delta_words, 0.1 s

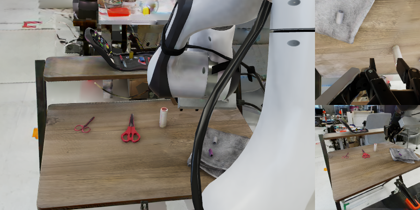R 118 574 893, -4 90 44, -100 -1 -8, 39. Camera 704, 3 54 84, 100 -5 0

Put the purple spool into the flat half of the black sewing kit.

R right 20 up 1 near 28 tipaway 1 close 1
